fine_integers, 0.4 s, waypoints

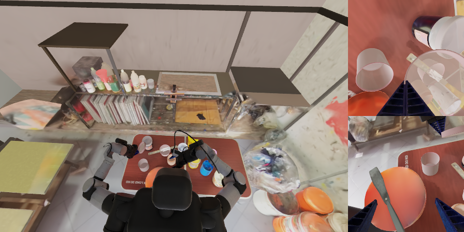R 311 9 345, -13 81 -58, 97 -1 -23, 91. L 441 309 207, 33 -25 -91, 83 -39 40, 2. Camera -43 -34 1349, 63 3 -77, 5 -100 1
31052,916,34546,-16950,-14953,-6249,9075,44145,30940,20722,23233,14434,2053,247

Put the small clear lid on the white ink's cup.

35533,107,38693,-16981,-9896,-7667,10335,41967,21982,28636,19770,13722,-1288,0
